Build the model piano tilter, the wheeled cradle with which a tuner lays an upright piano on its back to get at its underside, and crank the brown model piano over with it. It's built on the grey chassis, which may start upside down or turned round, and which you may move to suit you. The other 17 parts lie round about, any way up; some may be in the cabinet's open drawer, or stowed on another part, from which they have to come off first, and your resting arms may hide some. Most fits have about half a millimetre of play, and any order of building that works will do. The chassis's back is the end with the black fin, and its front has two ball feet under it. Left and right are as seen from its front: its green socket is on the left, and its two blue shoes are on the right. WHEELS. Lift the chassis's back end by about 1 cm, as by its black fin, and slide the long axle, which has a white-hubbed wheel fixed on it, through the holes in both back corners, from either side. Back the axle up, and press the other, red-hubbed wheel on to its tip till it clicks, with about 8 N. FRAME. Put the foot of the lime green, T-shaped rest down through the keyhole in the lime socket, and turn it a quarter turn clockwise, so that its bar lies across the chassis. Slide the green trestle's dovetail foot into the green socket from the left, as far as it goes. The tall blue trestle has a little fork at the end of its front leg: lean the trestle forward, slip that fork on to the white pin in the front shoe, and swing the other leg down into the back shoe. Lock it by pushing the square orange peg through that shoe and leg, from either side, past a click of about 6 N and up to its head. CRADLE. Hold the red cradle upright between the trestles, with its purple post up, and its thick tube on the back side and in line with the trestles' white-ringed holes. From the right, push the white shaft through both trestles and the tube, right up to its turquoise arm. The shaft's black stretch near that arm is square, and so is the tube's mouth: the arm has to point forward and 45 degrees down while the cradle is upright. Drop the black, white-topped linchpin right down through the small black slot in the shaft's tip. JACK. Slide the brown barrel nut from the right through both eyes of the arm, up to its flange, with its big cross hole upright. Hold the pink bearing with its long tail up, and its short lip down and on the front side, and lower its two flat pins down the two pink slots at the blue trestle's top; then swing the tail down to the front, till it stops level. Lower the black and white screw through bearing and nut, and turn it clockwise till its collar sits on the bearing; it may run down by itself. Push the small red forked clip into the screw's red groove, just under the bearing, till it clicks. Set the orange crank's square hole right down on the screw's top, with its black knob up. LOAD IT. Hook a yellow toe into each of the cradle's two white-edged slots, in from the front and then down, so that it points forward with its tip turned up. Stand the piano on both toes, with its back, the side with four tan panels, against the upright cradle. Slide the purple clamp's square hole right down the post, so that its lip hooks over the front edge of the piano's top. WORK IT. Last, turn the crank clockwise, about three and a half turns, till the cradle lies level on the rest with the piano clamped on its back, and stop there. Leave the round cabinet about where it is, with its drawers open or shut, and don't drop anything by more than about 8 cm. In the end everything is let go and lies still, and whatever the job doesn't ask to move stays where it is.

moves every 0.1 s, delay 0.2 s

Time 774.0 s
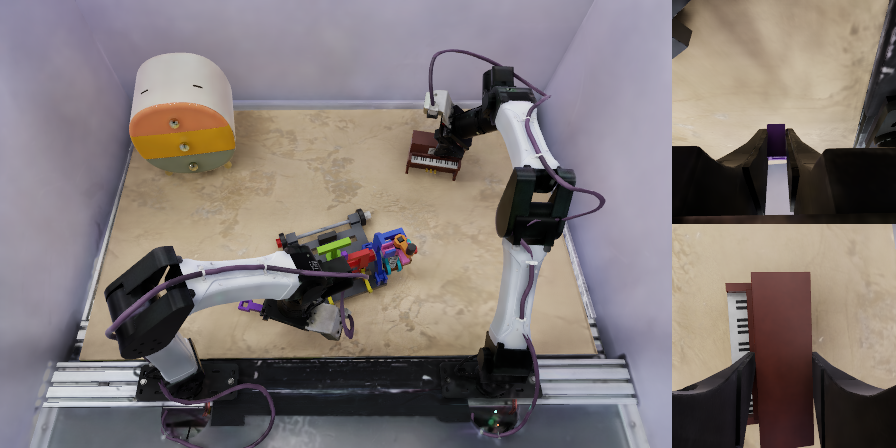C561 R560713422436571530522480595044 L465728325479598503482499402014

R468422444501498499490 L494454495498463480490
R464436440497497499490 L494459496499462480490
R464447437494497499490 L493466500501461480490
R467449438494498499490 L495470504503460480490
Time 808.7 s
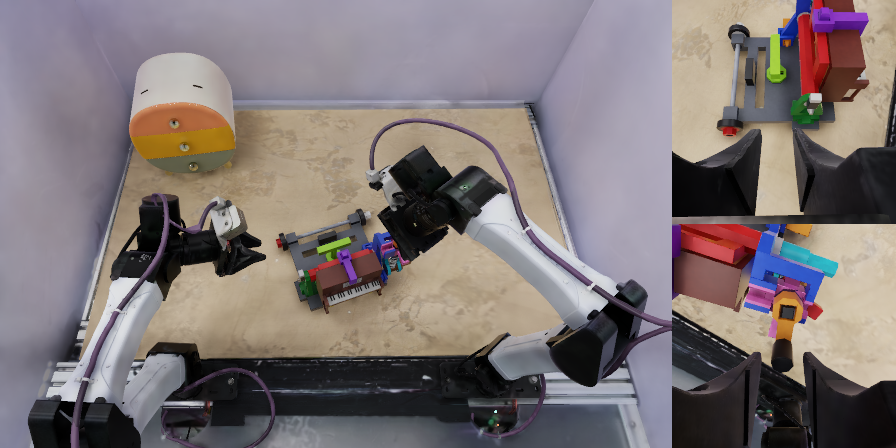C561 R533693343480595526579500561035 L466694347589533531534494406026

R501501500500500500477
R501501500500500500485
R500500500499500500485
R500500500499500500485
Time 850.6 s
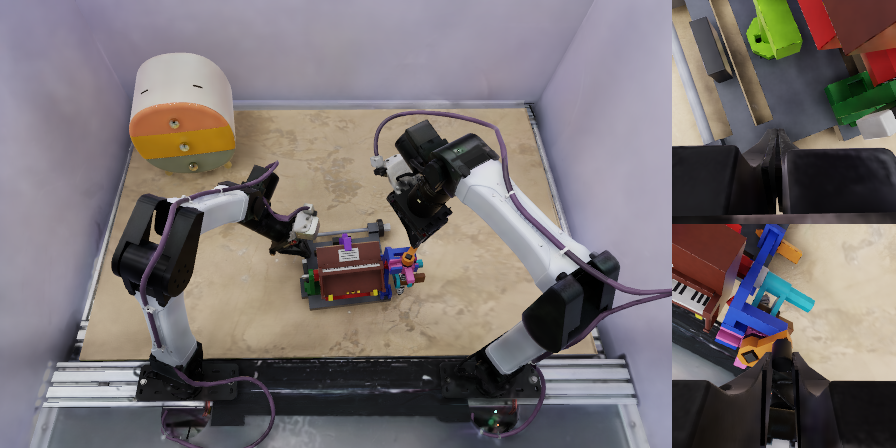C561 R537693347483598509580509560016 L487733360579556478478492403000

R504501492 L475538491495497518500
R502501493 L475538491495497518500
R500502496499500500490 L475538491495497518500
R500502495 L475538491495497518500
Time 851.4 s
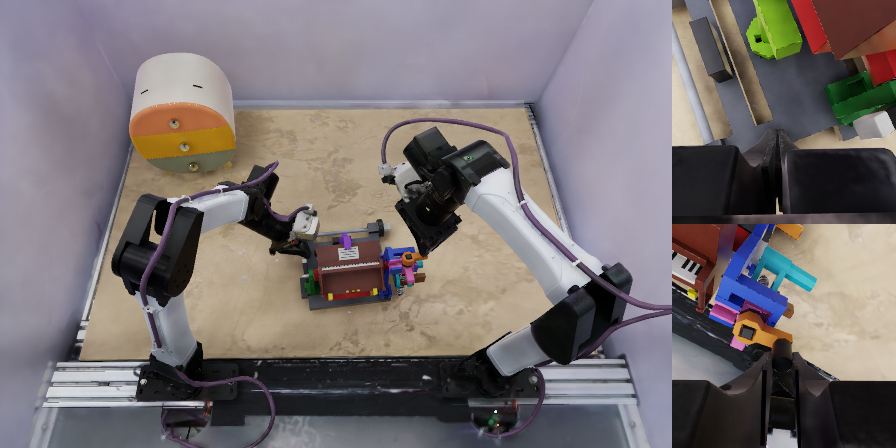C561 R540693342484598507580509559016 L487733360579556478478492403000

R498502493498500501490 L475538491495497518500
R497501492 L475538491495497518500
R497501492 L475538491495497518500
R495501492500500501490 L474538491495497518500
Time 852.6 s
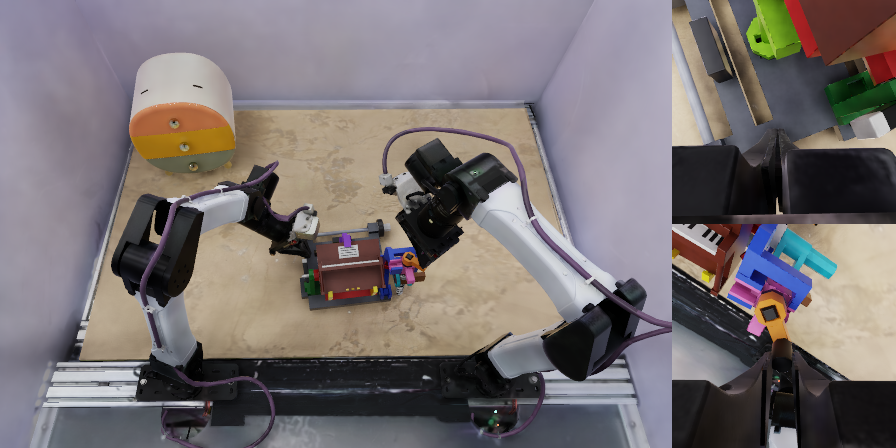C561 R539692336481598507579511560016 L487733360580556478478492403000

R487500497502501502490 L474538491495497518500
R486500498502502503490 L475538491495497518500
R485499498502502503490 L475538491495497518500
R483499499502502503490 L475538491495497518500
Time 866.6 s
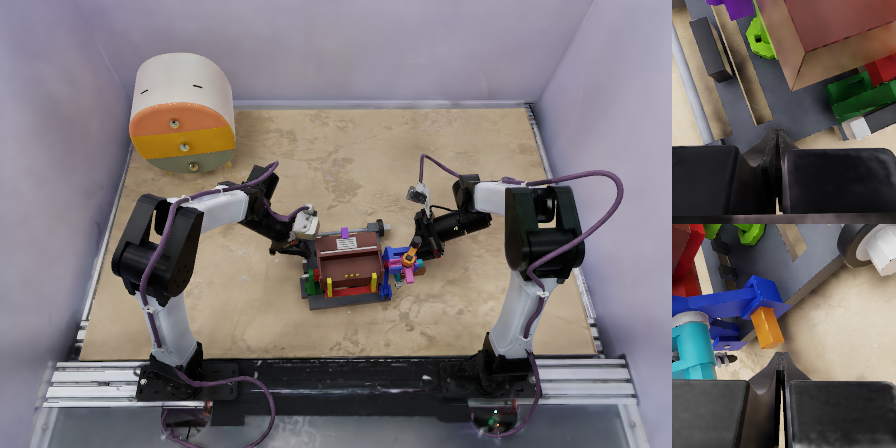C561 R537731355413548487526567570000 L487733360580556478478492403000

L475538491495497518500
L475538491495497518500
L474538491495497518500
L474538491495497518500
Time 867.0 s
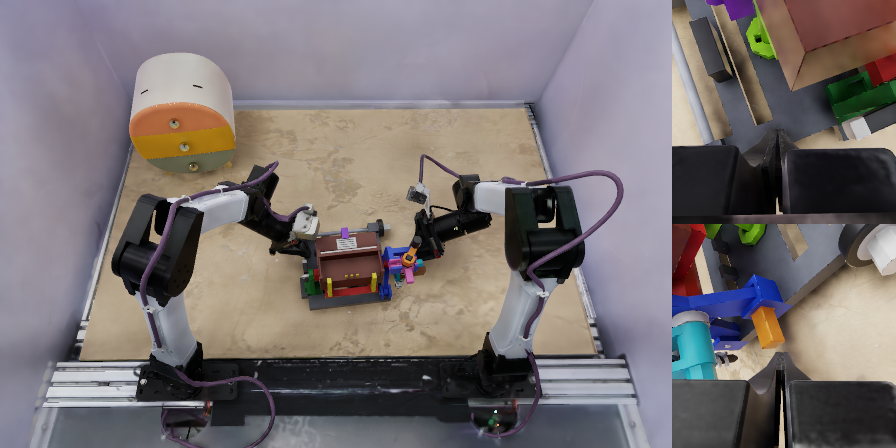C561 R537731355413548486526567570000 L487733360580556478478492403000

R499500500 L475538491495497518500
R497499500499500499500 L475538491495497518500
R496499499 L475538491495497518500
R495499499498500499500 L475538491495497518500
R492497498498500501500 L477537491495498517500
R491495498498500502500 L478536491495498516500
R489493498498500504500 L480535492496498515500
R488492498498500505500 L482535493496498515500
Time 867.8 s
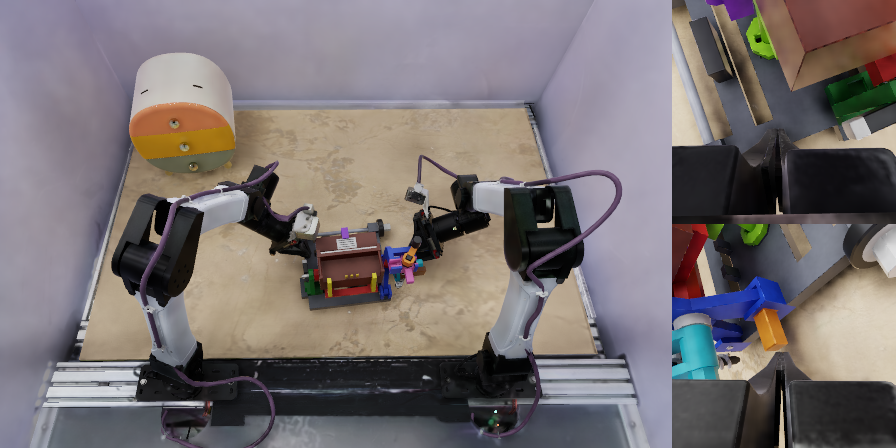C561 R536731354413548485525568569000 L487733360580556478478492403000

R490493499499500504500 L482535493496498515500
R489492498498500505500 L483534493497499514500
R487490497498500507500 L484533494497499513500
R486489497498500507500 L484533494497499513500
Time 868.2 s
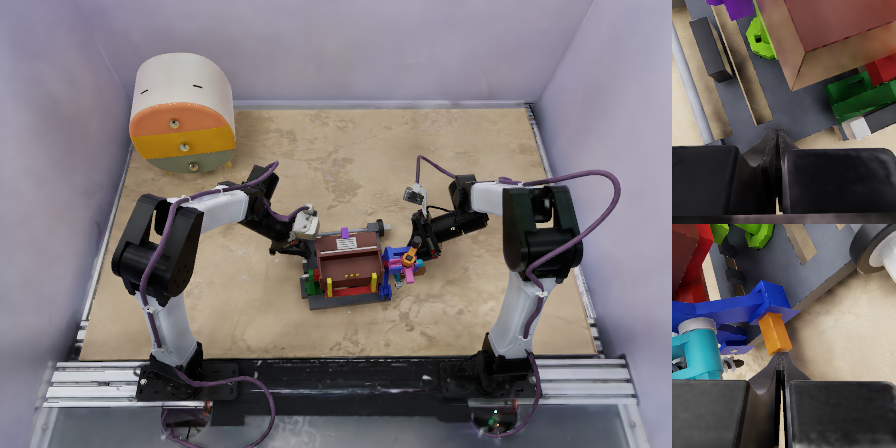C561 R535731354413547485525569568000 L487733360580556478478492403000

R484487496498499508500 L486532494497499513500
R482485496497499510500 L487531495498499512500
R482485496498499510500 L487531495498499512500
R482485496498499510500 L487531495498499512500
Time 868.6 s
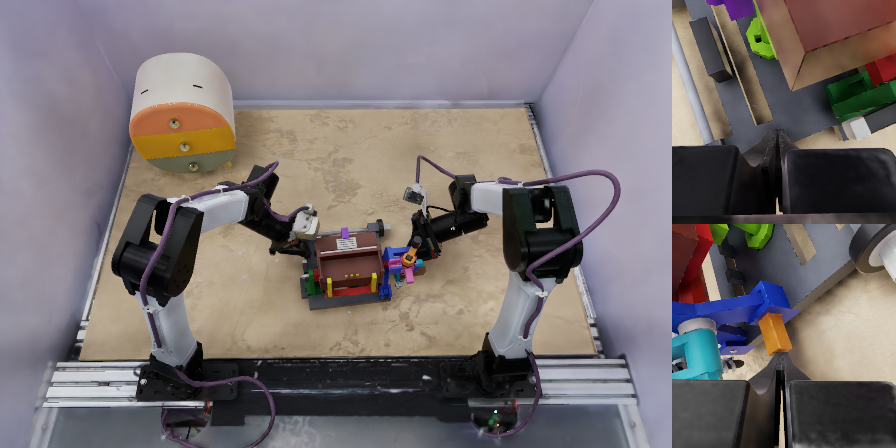C561 R535731354413547485525569568000 L487733360580556478478492403000

R482485496498499510500 L487531495498499512500
R482485496498499510500 L487531495498499512500
R482485496498499510500 L487531495498499512500
R482485496498499510500 L487531495498499512500
R482485496498499510500 L487531495498499512500
R482485496498499510500 L487531495498499512500
R482485495498499510500 L487531495498499512500
R480484495497499511500 L488530496498499511500
R477482494497498513500 L490529496499499510500
R476481493496498513500 L491528497499500510500
R474479492496498515500 L492527497499500509500
R472477491495498516500 L493527498500500509500
R472477491495498516500 L493526498500500509500
R472477491495498516500 L493526498500500509500
R472477491495498516500 L493526498500500509500
R472477491495498516500 L493526498500500509500
R472477491495498516500 L493526498500500509500
R472477491495498516500 L493526498500500509500
R472477491495498516500 L493526498500500509500
R472477491495498516500 L493526498500500509500
R472477491495498516500 L493526498500500509500
R481483495497499512500 L494520499500500506500
R490490498499499507500 L495513500501499504500
R498495501500500503500 L496505501501499501500
R505501503502500499500 L498498502502499499500
R513498506 L488487503
R521495509 L479475505
R520494509 L481475504
R520492508495505500500 L478471510
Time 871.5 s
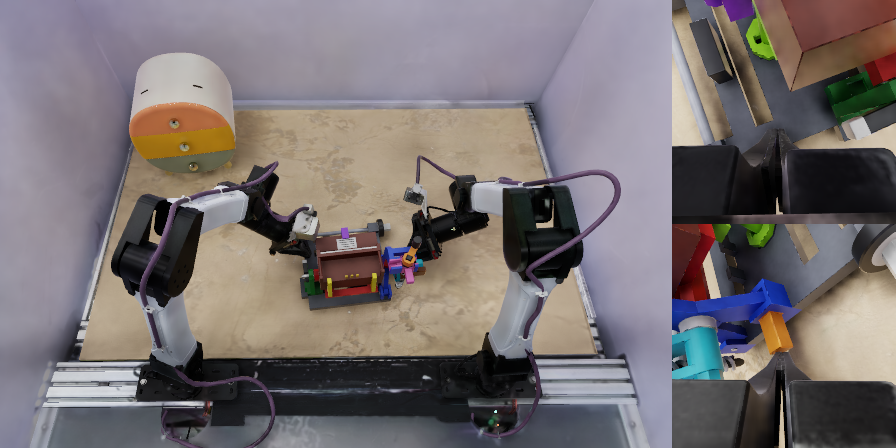C561 R536730354413546484524568569000 L487733360580556478478492403000

R517490502490507501500 L480470514504500499500
R519487501484511502530 L476469517504500499530
R521483504481514504530 L472468518504500498530
R521481505480516505526 L471471515502500499525
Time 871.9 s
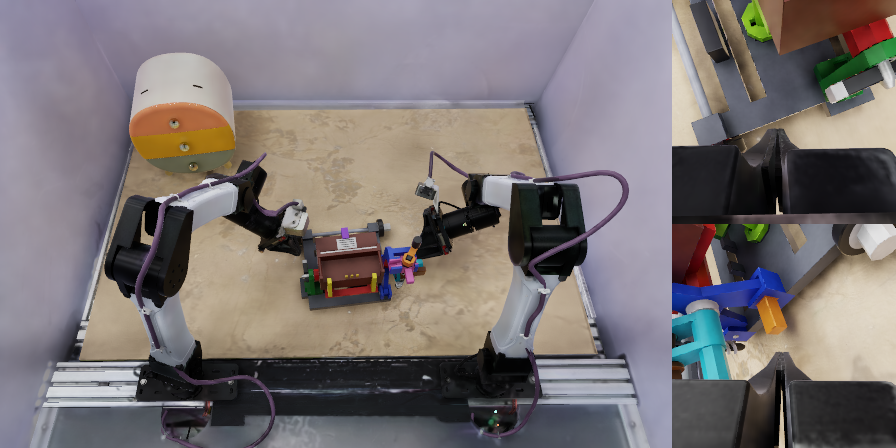C561 R541728356412545487527571565002 L481729361579557477478491403002

R518481504480515505500 L473475510
R513483502482513505500 L479480506
R510485502484511505500 L482485504
R508486502486509504500 L485487504
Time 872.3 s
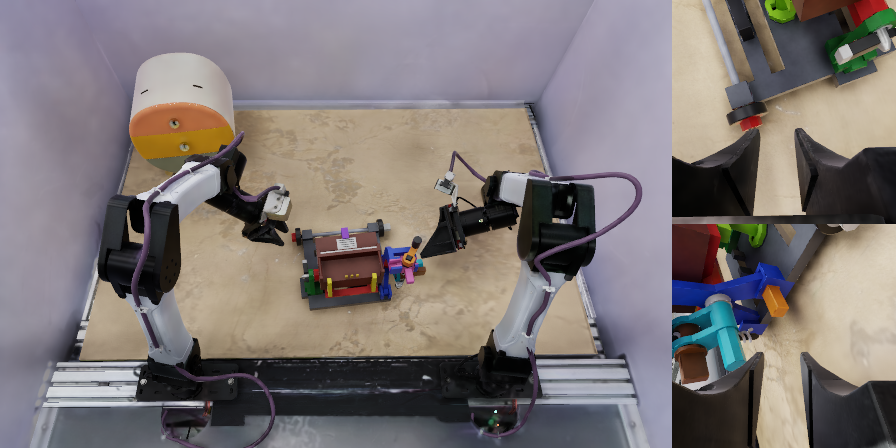C561 R548723357409540493532582547030 L473721366579557480479495402029

R508488503487508503500 L486488505
R508489504489507503500 L487488506
R507491504491507503500 L488490505
R507492504491506502500 L489490506
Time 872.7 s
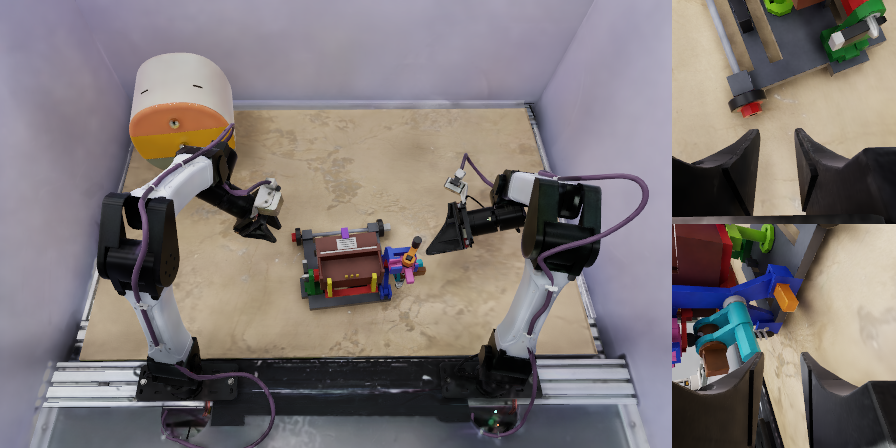C561 R550720358407537495533587538030 L470719367579557478478494403029

R507492504491506502500 L489490506
R507492504491506502500 L488490507
R505493504493505502500 L490491506
R504495503495504501500 L492493504
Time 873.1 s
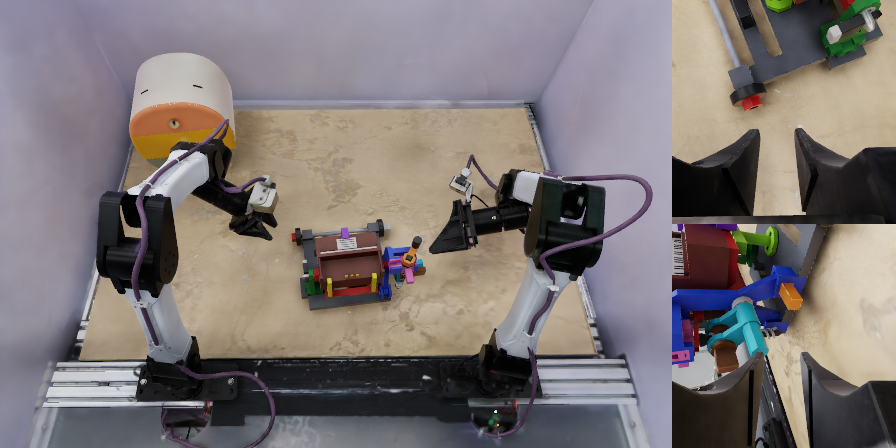C561 R551719358407535497533589531030 L468718367579557478477494403029

R502496503496503501500 L495494503
R502496503497503501500 L495494504
R502497503497502501500 L496494504
R502497503497502501500 L496494504
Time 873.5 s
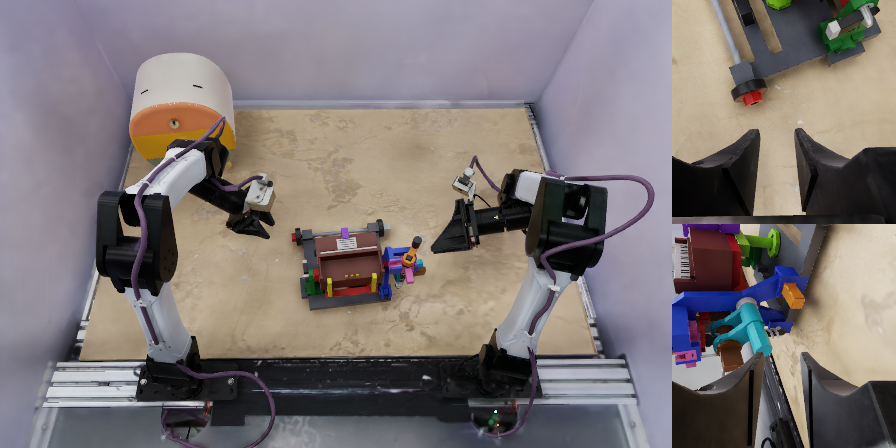C561 R552718358406535498533590528030 L466717368579557478477494403029

R502497503 L496495504
R502498503 L497497503
R501499502 L498498501
hold
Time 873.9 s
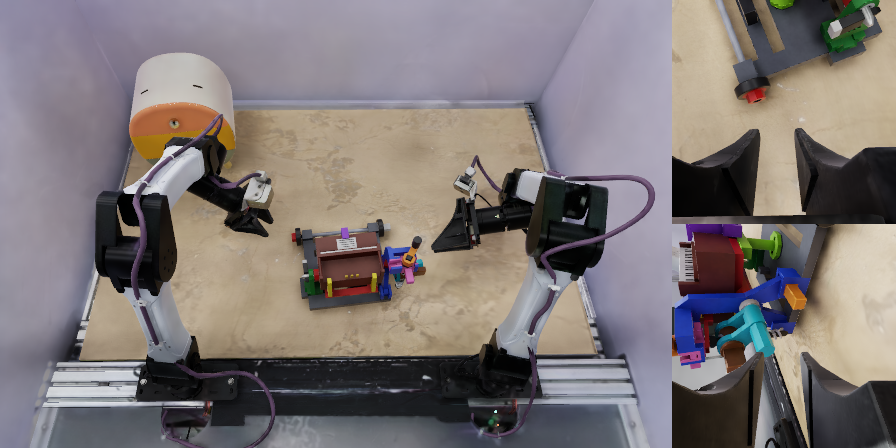C561 R552717359406534499533591525030 L466716369580557479478494403029

hold
hold
hold
hold
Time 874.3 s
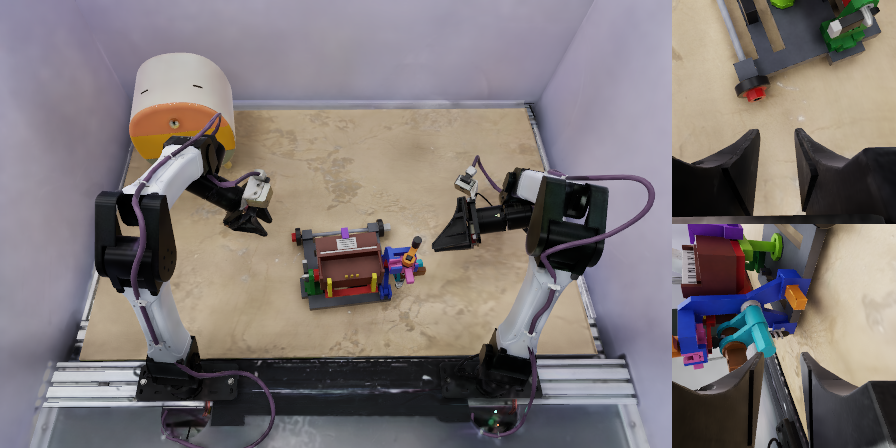C561 R552717359406534499532591524030 L465715369580557479478494403029

R497501507507496498470 L504511503501493499471
R493502514512492497470 L507521505501486499471
R487505528523486495481 L512538507500475495481
R482508536531480494500 L518542514502467491500
R477513538536476493500 L523529522506472490500
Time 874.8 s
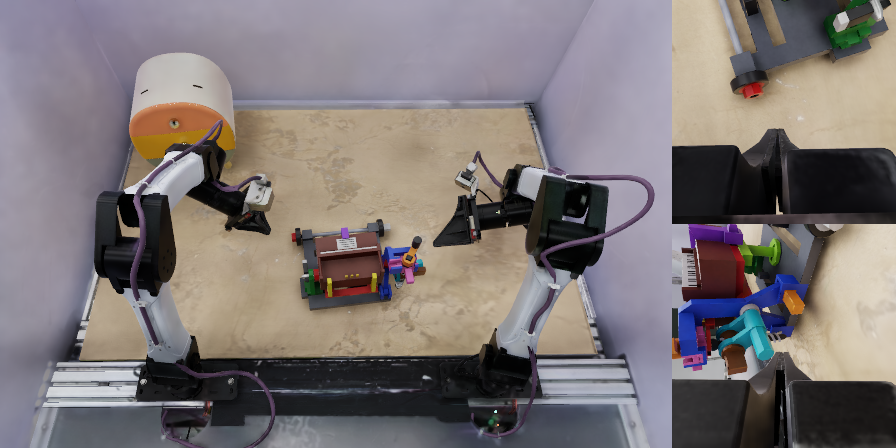C561 R552716363406535499533589532000 L465724367580557483487489401000

R477518538539475492500 L528514530509479489500
R478525531540475492500 L529500531510488490500
R478530526540475492500 L527492523509494491500
R478533519537477493500 L520490515507497493500
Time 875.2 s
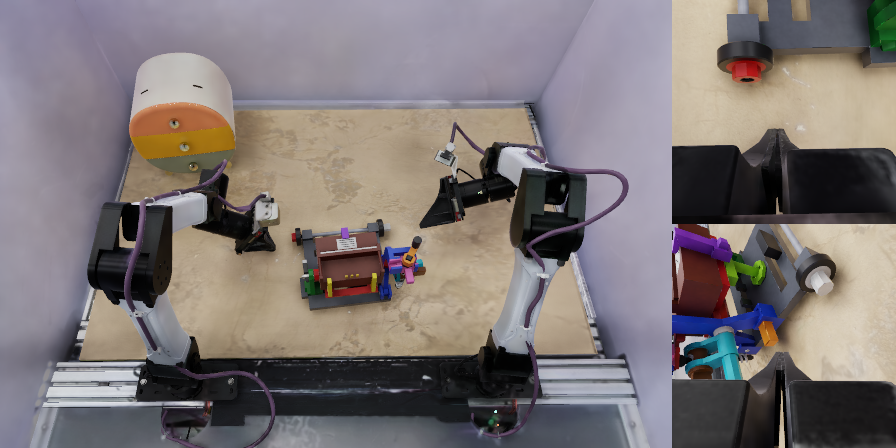C561 R546719373408539492526575560000 L468735368583556501510487401000

R479533516534479493500 L514493506504499494500
R481530512526484494500 L511495500502500495500
R483526509520489495500 L510495498501501495500
R486523505513493496500 L510496496501501496500
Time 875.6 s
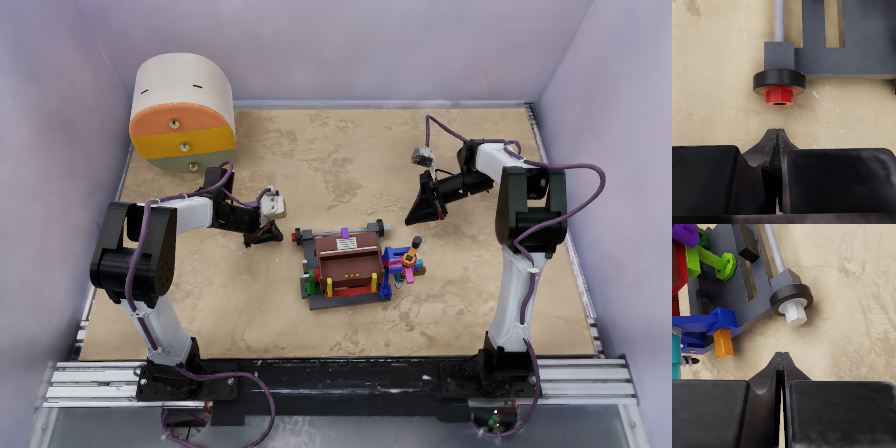C561 R539727378411544487514553584000 L471734373584553508514493401000

R489520501509495496500 L510496496501502496500
R493516500506497496500 L509496496501502496500
R496513499504497496500 L507495499501501497500
R497511499503498496500 L503495500
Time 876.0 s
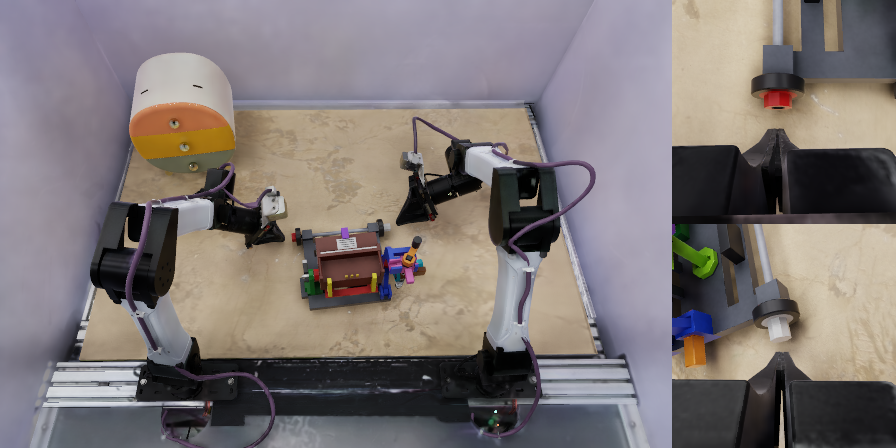C561 R535731379412546487509543590000 L472735373585552508514493401000

R498510498502498496500 L501497500
R498510498502498496500 L500497500
R498510497502498496500 L500497501
R498509497501498496500 L500497501
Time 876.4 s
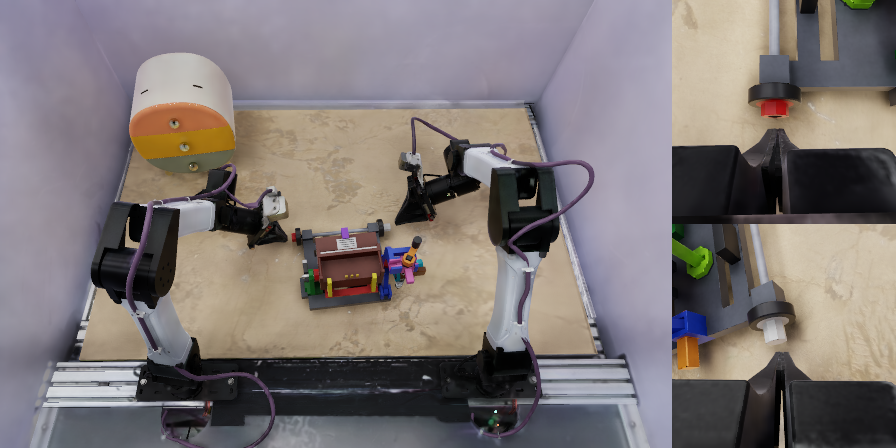C561 R535732380412547488509541591000 L474734373586550508513492401000

R499506497501499497500 L499498500
R500502500 L499498500
L499500500
R501498501
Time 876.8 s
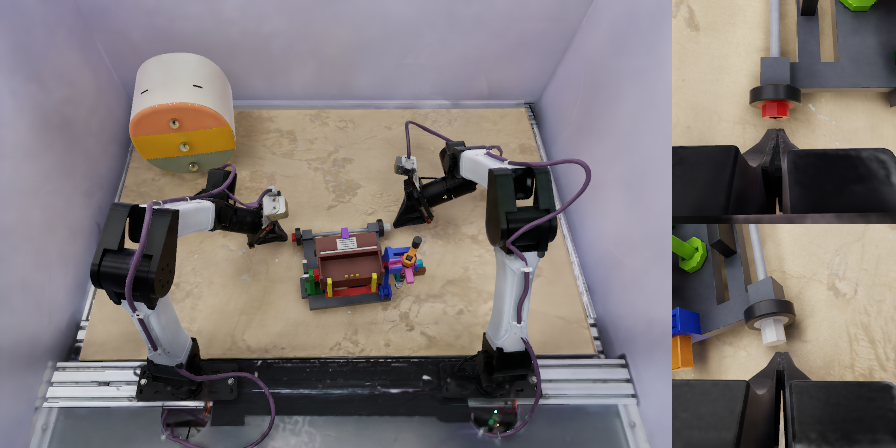C561 R534734379414550486509540591000 L474733373586550508513493401000

R500497501
R500497500
R500497500
R500497500
R500497500
R500497500
R500497500
R500497501
R500497501
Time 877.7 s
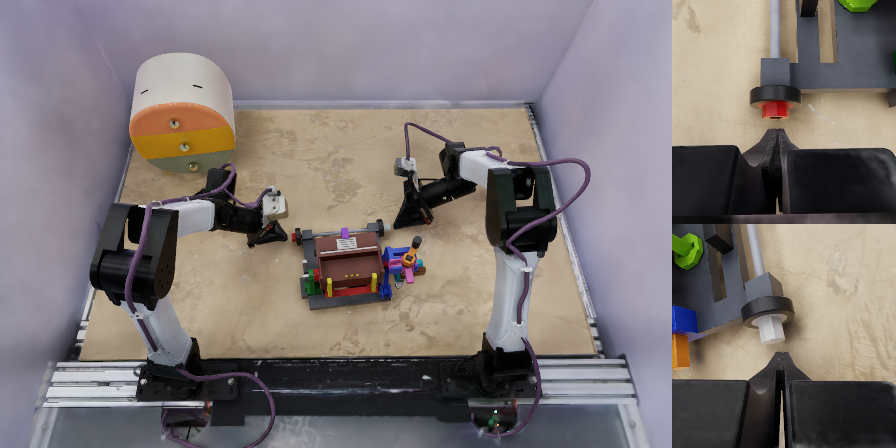C561 R535735379415550486509540591000 L474733373586550508513493401000

R500497501
R500497501
R500497501
R500497501
R500497501
R498497500 L502501501
R495496499 L505501502501501500500
R493496499500500501500 L506501503
R492497499 L507501503
R489497498499499503500 L509499504502501498500
R486496496499498504500 L511496505503502497500
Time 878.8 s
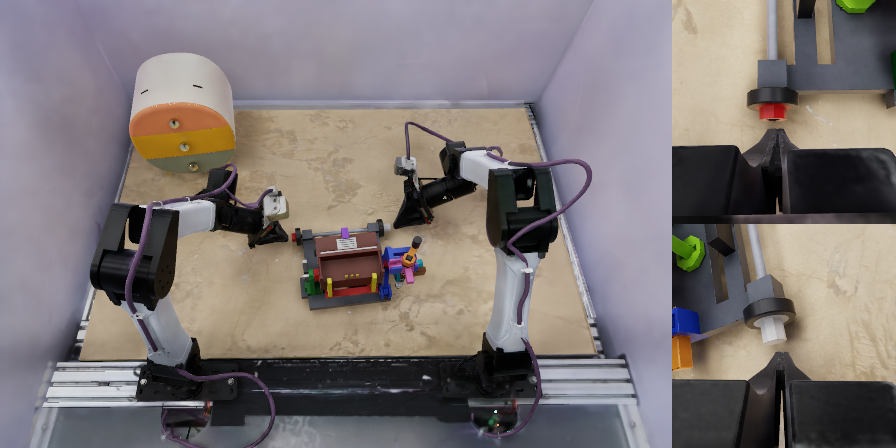C561 R534734379415551487510540591000 L474733372586550507512493401000

R484493495499498506500 L513494504503503496500
R483492495499498507500 L515492503503503494500
R482491495499498508500 L516490503503504493500
R480489494498497509500 L517488502503505492500
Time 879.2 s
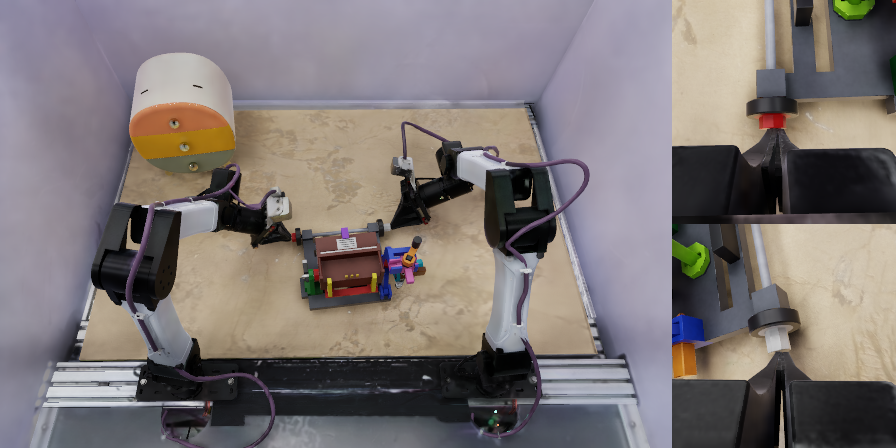C561 R532734378414550486509541591000 L476733372587549506510495401000

R481489494498497509500 L517488502503505492500
R478488493498497510500 L519486502504506491500
R476486492498497511500 L521484502504507490500
R474485491498497512500 L523483502505507489500
R471483490497496514500 L526480501505508488500
R468481489497496515500 L529477500506510487500
R468481489497495515500 L528477500506510487500
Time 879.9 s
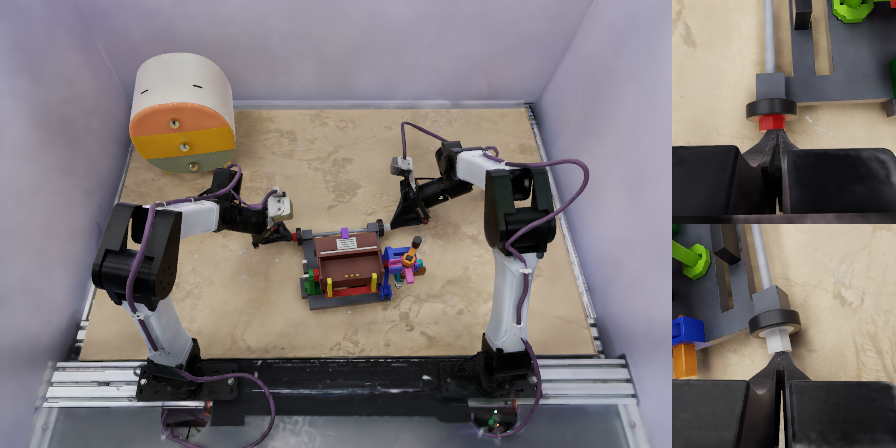C561 R532734378414550486509541591000 L477733372587549506510495401000

R468481489497496515500 L528477500506510487500
R469481489497496515500 L527478500506509487500
R469481489497496515500 L527478500506509487500
R469481489497495515500 L527478500506509487500
R469481489497495515500 L527478500506510487500
R469481489497495515500 L527478500506510487500
R469481489497496515500 L527478500506510487500
R476485492498497512500 L520483502505507490500
R484490494498498509500 L512488503504505493500
R491494497499498506500 L506493503502502495500
R497498499500499503500 L500499504501500498500
R502500500500500502500 L495501503500499499500
R508501502500500501500 L489503503499498500500
R512499502 L486501502
R515496502 L482498501
R520482505501500501530 L479483500500499500530
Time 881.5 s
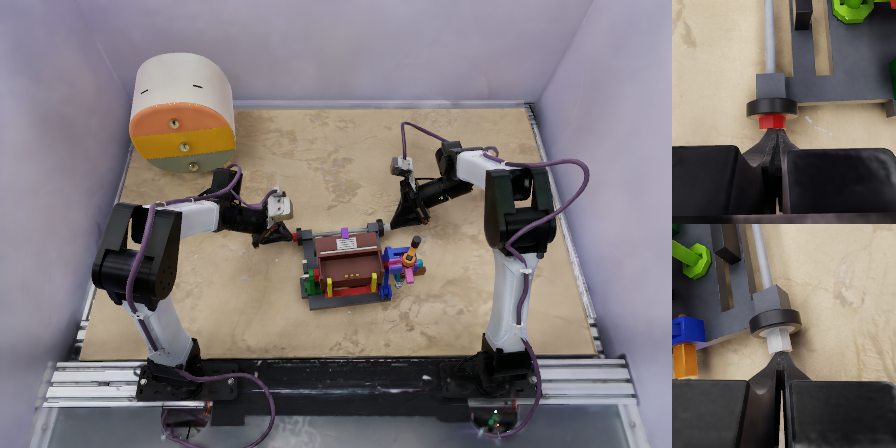C561 R532733378414550485508541591000 L476733372587549507511494401000

R524469506501500501530 L477467499501500499530
R525461504500499500526 L477453499502501498526
R525456501 L478444500503501498500
R520463497 L483454497501502497500
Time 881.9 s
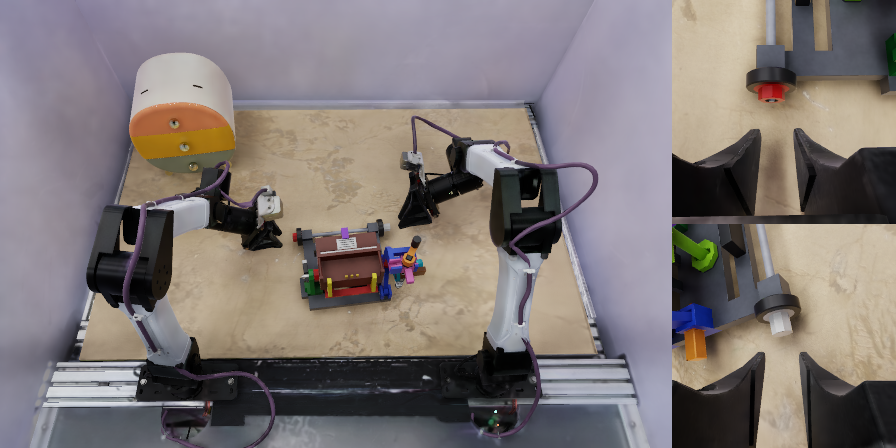C561 R538728380414549487509541591029 L470731372586551507513492401028

R516471494 L488468492499502498500
R510484493 L493482491497502498500
R507492495 L497489492498501498500
R505497497 L499489497
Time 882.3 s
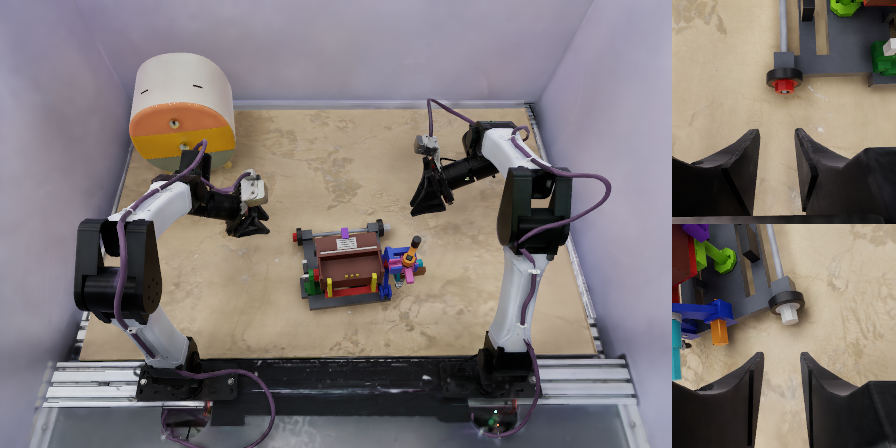C561 R543718381413548487509541591030 L464719373586551508512495401029

R505498499 L499489501502500497500
R505499501 L499489502502500497500
R505499501 L499489503502500497500
R505499502 L499490503502500497500
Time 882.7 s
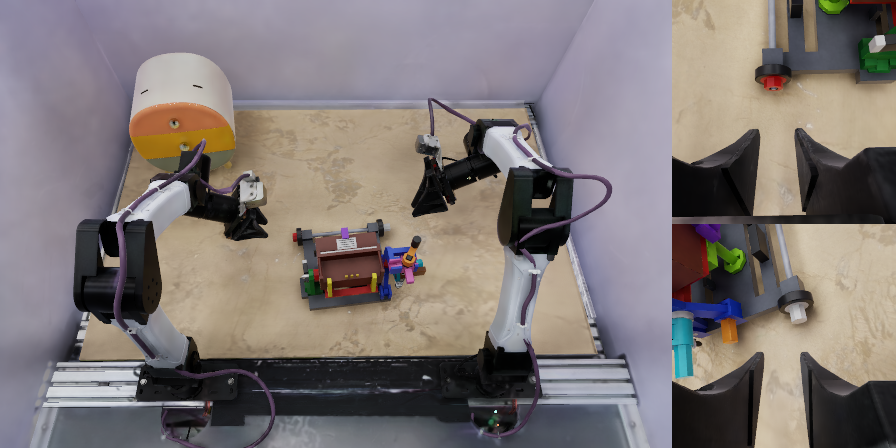C561 R543717380413548485508542590030 L464719371586551506512492401029

R504500501 L500492503502500498500
R502501500 L501495501
L501499500
L500500501
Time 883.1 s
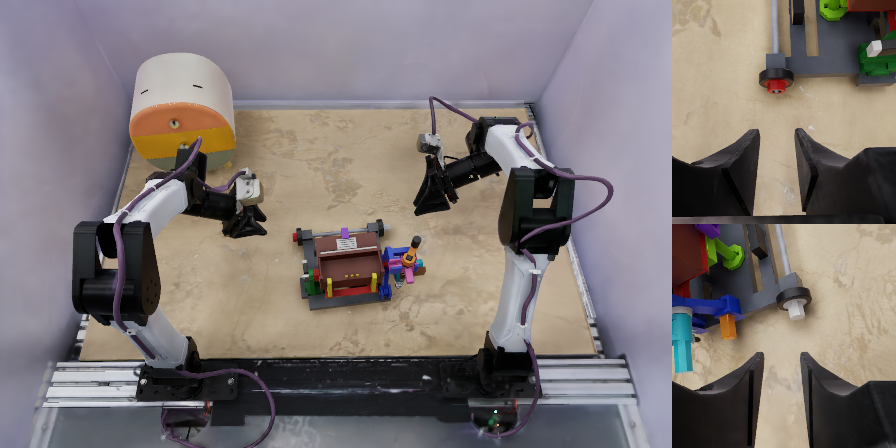C561 R544716380414549485508541591030 L464716371587549507511494401029

hold
hold
L500502500
L500502499
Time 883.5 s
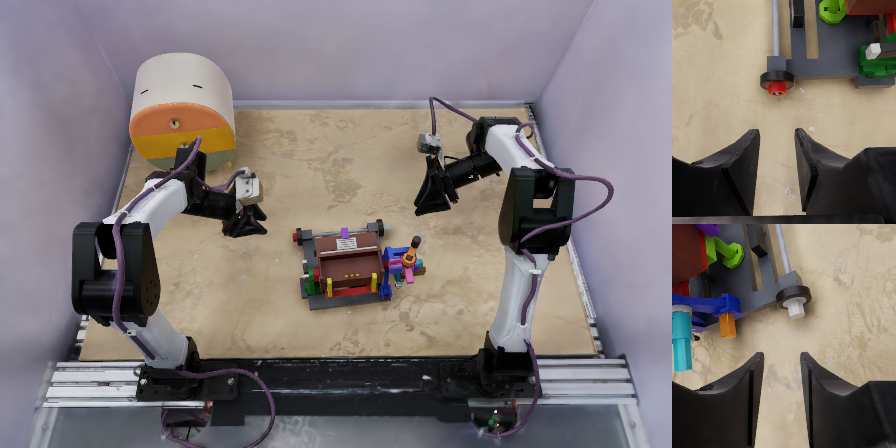C561 R545716380414549485508541591030 L464715372587549507511494401029

L500502499
L500502499
L500502499
L500502499
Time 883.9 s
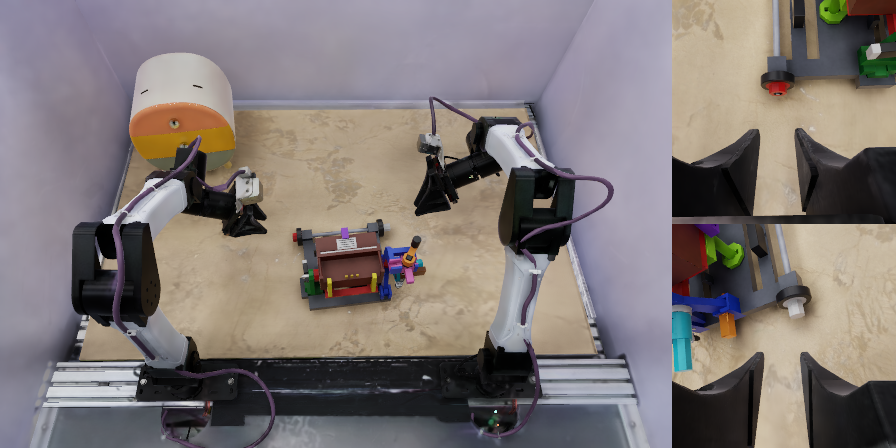C561 R545716380414549485508541591030 L464715372587549507511494401029

L500502499
L500502499
L500502499
L500502499
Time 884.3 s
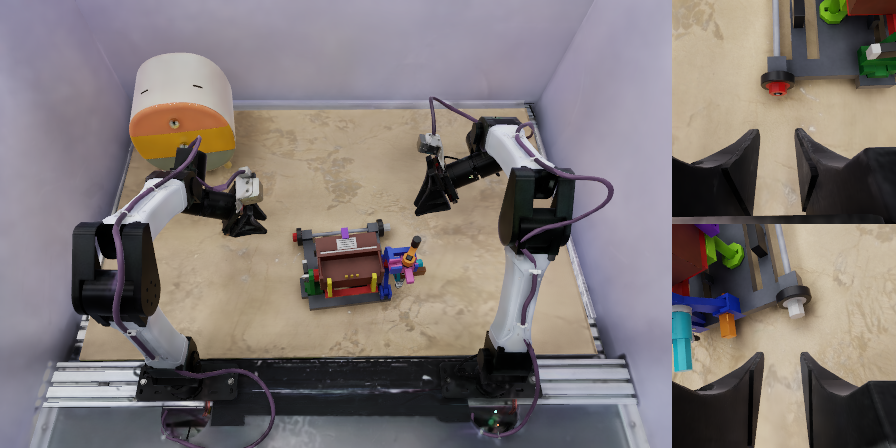C561 R545716380414549485508541591030 L464715372587549507511494401029

L500502499
L500502499
L500502500
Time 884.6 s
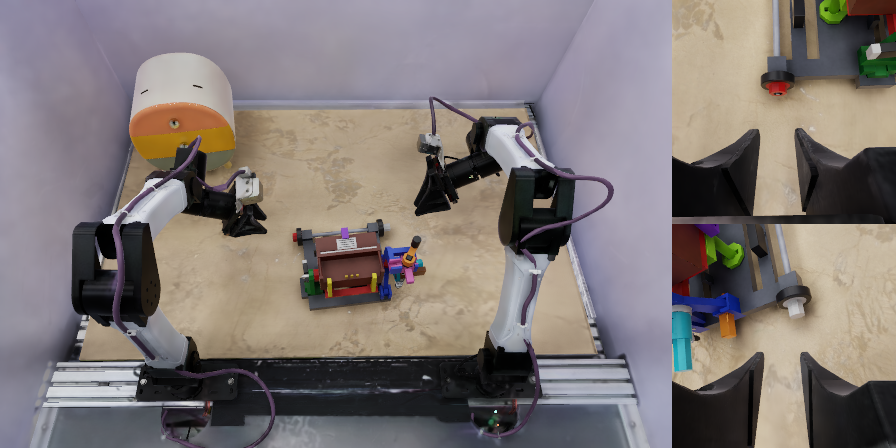C561 R545716380414549485508541591030 L464715372587549507511494401029

done
